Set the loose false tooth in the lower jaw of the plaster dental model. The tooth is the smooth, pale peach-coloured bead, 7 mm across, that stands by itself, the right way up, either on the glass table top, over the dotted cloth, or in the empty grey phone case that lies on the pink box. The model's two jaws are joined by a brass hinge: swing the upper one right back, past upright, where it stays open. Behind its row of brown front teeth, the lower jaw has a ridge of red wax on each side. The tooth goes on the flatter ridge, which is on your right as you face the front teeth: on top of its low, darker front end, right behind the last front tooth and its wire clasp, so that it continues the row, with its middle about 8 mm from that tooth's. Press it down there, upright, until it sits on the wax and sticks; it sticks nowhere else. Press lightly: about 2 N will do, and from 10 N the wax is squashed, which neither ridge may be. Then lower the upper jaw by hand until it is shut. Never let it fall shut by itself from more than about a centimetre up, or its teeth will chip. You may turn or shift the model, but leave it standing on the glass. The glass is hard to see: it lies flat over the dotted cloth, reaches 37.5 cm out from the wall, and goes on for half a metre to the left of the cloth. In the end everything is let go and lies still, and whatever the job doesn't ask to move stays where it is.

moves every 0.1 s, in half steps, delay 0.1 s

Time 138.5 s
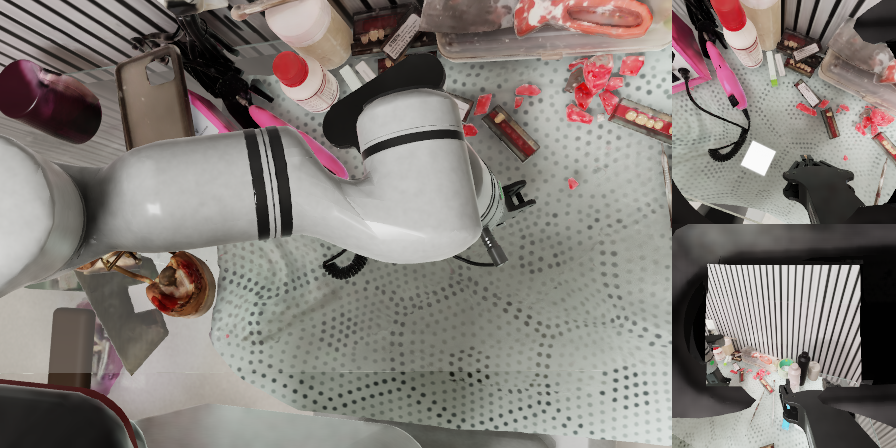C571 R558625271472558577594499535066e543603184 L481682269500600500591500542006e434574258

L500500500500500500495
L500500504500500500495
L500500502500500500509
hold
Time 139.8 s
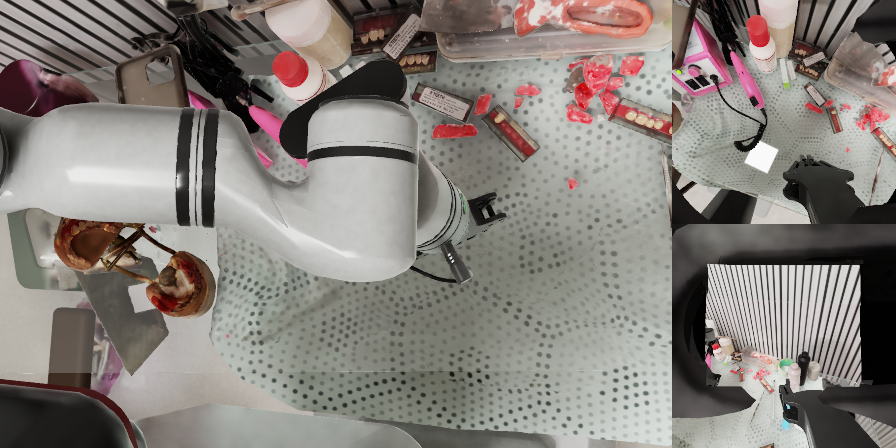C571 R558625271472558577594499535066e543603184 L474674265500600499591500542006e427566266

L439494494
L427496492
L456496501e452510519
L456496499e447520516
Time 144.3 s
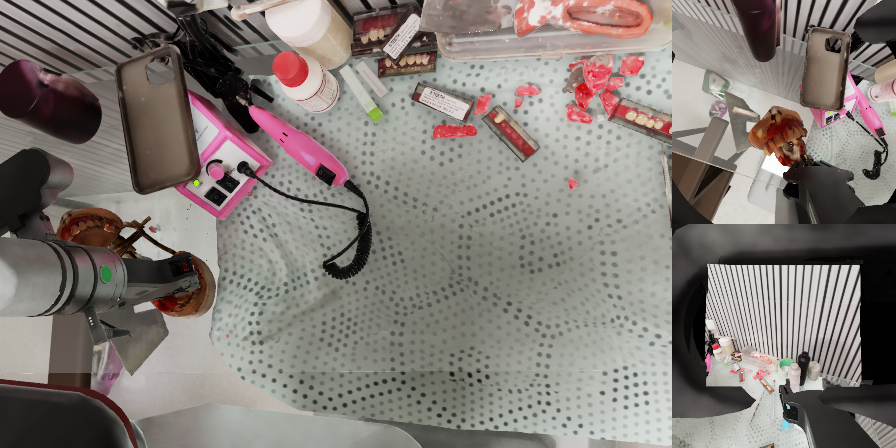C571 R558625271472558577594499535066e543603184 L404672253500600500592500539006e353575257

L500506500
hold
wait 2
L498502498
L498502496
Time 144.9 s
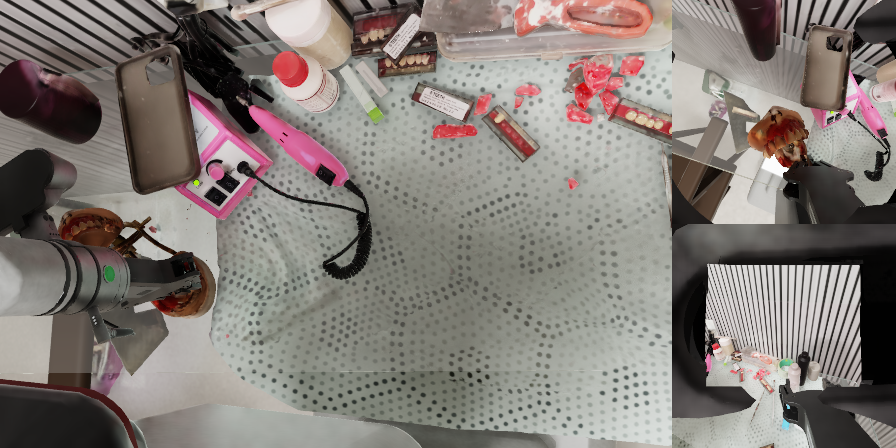C571 R558625271472558577594499535066e543603184 L404673253500600500592500539006e353575257

L498506498
L498506500
L500506500
L500506500e497516490
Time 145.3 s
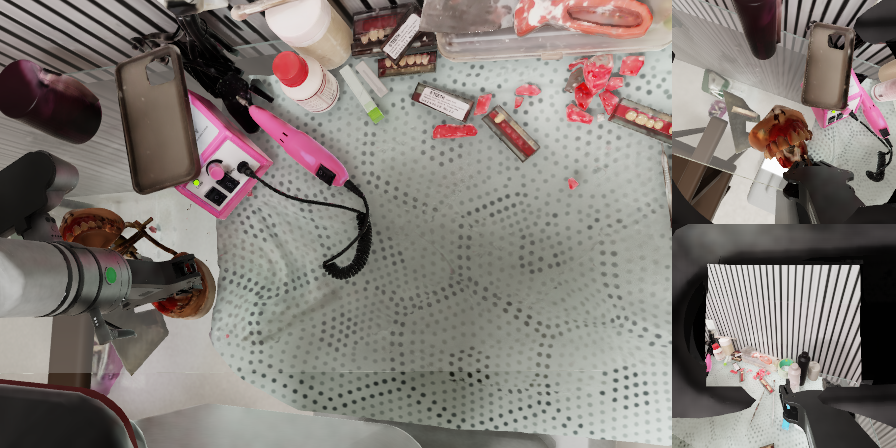C571 R558625271472558577594499535066e543603184 L404674252500600500592500539006e353576256

L498506500e497516488
L498506498
L498504500
hold
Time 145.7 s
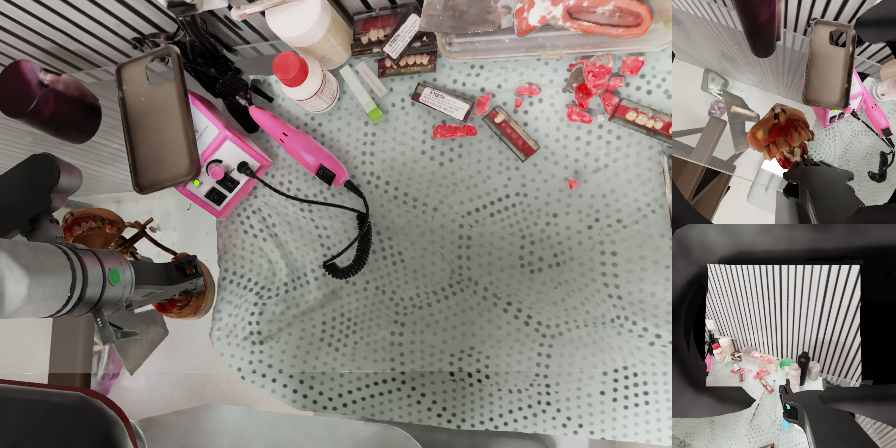C571 R558625271472558577594499535066e543603184 L404675252500600500592500539006e352578255

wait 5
L498498500
hold
hold
hold
hold
L498496500
L498494500
L500496502
hold
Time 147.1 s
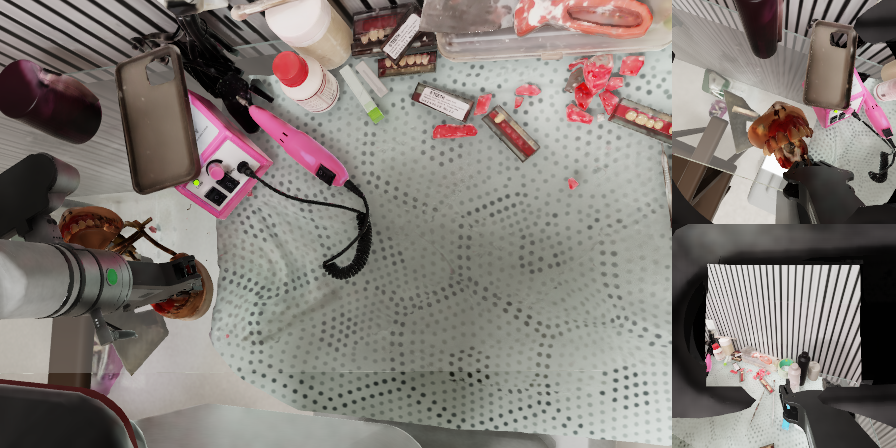C571 R558625271472558577594499535066e543603184 L403675252500600500592500539006e352578255

hold
hold
hold
hold
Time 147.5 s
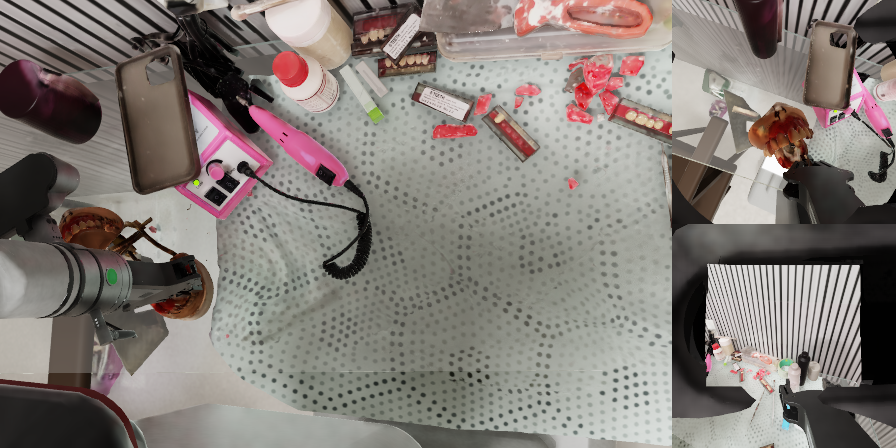C571 R558625271472558577594499535066e543603184 L404675252500600500592500539006e352578255

hold
hold
L502498500
L500496500
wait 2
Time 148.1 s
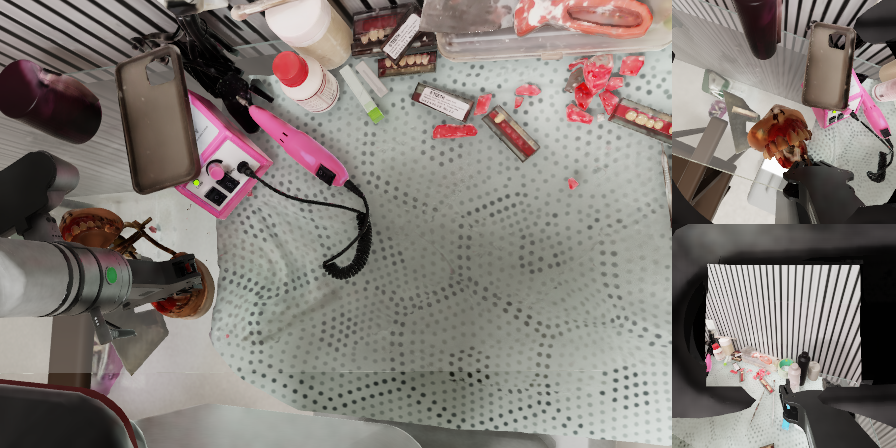C571 R558625271472558577594499535066e543603184 L404674252500600500592500539006e352577255

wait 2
L500494498
L500490498
L500484500
L500480500
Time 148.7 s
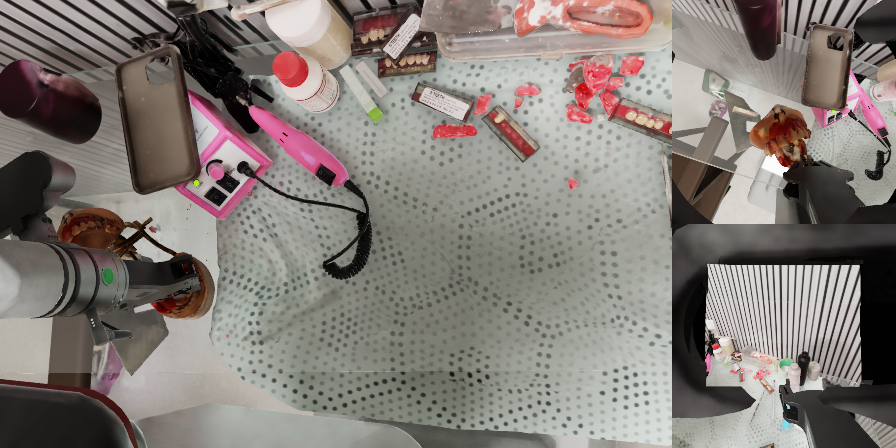C571 R558625271472558577594499535066e543603184 L404672252500600500592500539006e352576255

L504486498
L505492493
L509496491500502500500
L511498491
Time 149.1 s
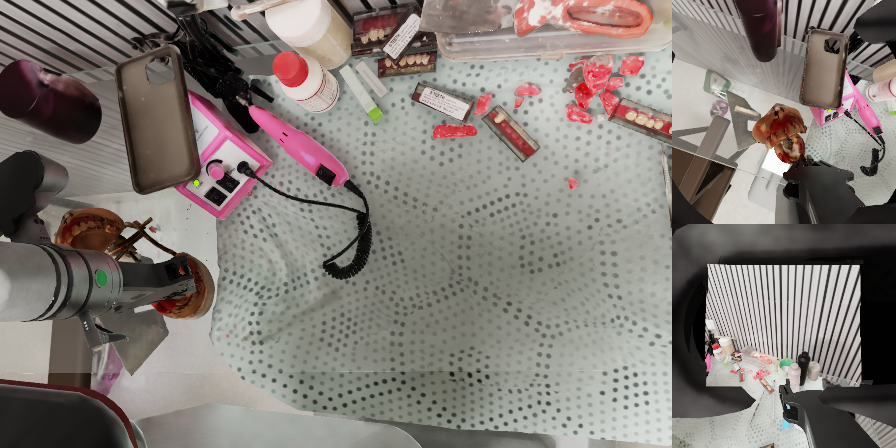C571 R558625271472558577594499535066e543603184 L405670251500600500592500539006e353576256

L509498491
L507498491
L507500491500504500500
L505500493
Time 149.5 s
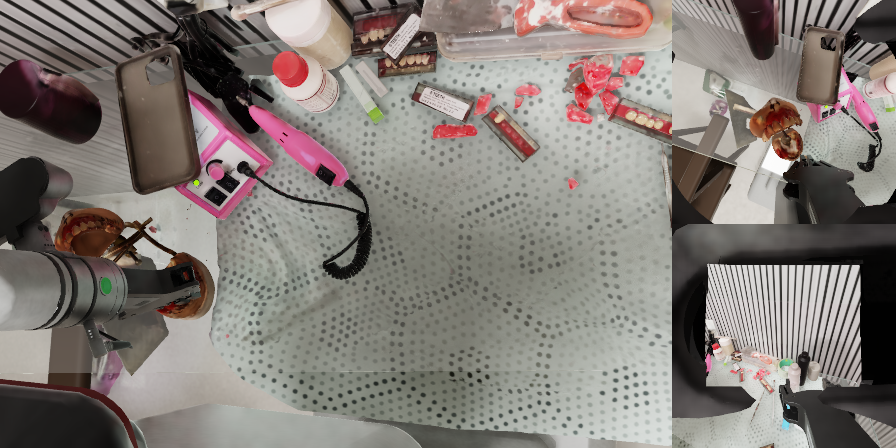C571 R558625271472558577594499535066e543603184 L406669250500600501592500538006e355577257

L502500496
hold
hold
L494502505
L489504509498504500500
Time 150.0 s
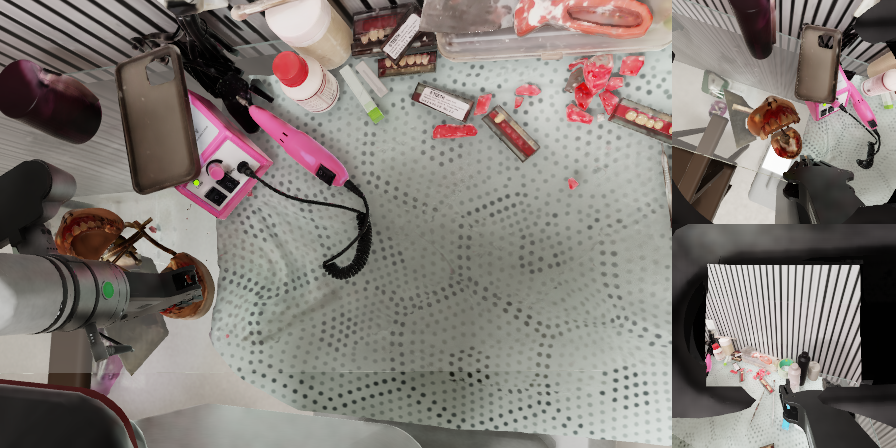C571 R558625271472558577594499535066e543603184 L407669250501600501593499537006e354577257

L483510512
L483512512
L489510507
L494510503
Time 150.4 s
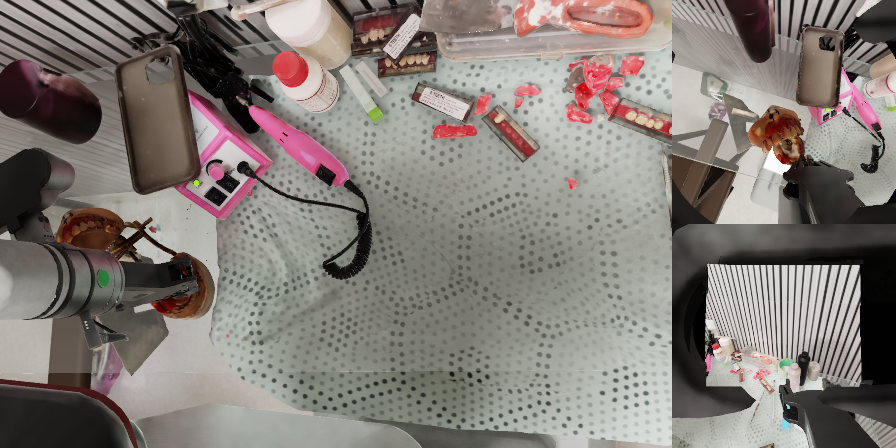C571 R558625271472558577594499535066e543603184 L404671252500600500594500535006e353575256

L498512500
L500514498
L500512498
L500510498
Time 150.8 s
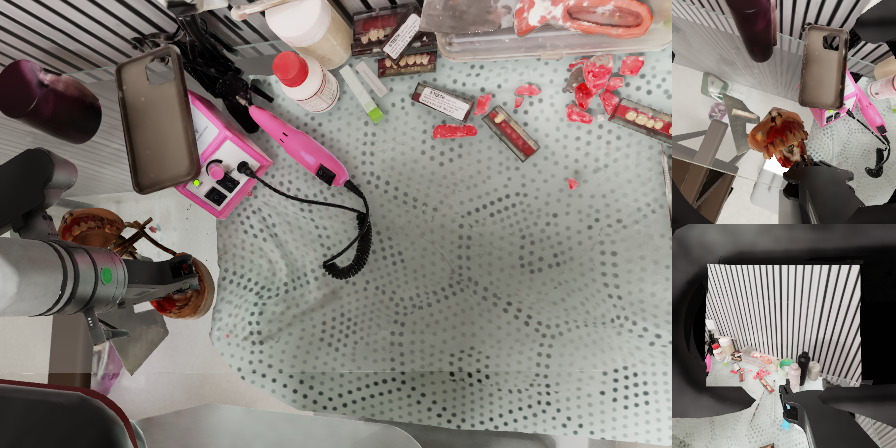C571 R558625271472558577594499535066e543603184 L404673252500600500593500536006e352576256

L500508498
L500508498
L500508498e499516490
L500508498e499516490
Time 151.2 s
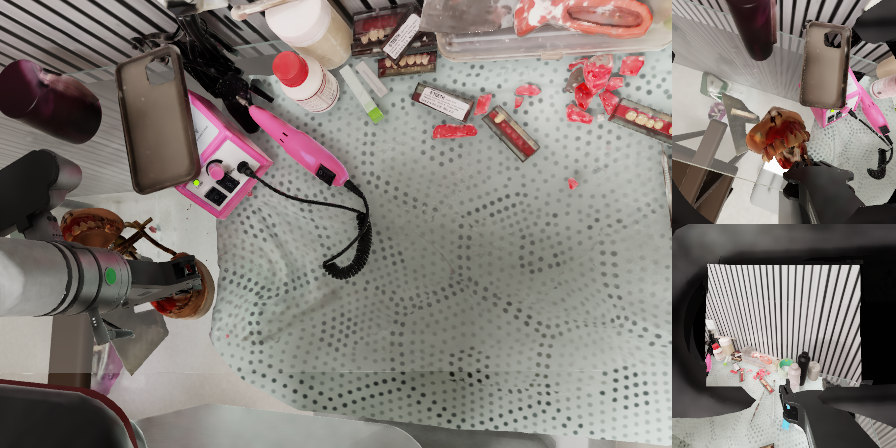C571 R558625271472558577594499535066e543603184 L404674252500600500594500535006e352577255

L500506498
L500506498
L500504500
hold
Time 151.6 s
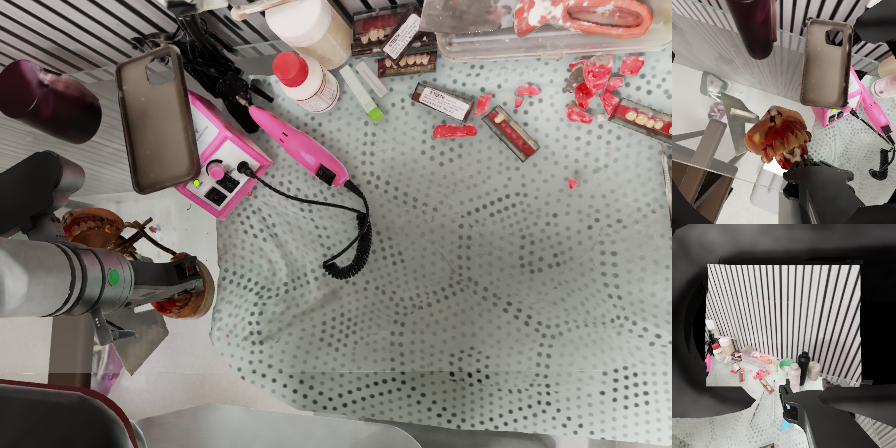C571 R558625271472558577594499535066e543603184 L404675252500600500593500536006e352579254

hold
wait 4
L500500498500498500514
L500498498
L500496500
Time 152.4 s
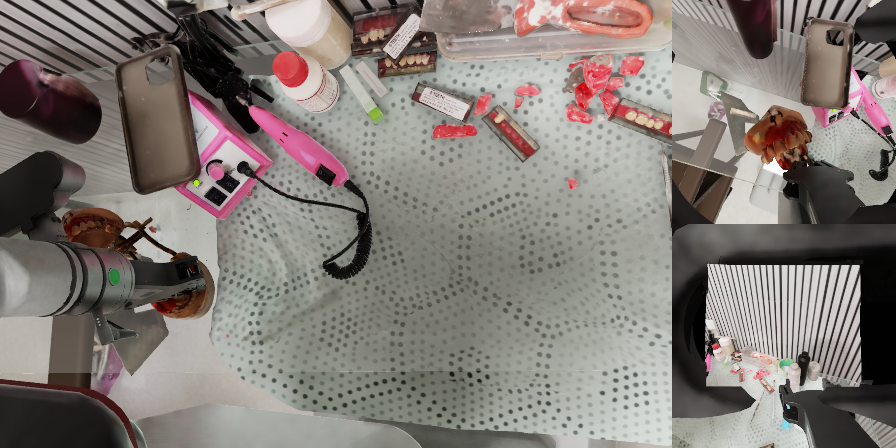C571 R558625271472558577594499535066e543603184 L404675252501600500593499536013e352579254

L496498498500500502495
L496496496500500502495
L498494498500500502495
L500484500
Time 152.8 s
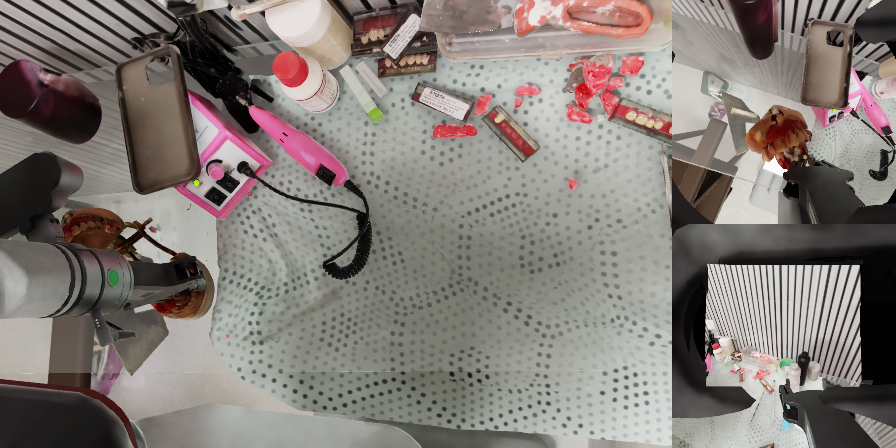C571 R558625271472558577594499535066e543603184 L404675252500600500593500537013e352579254

L502476500
L511470489500500500508
L522468478500500500508
L518480484500502498506
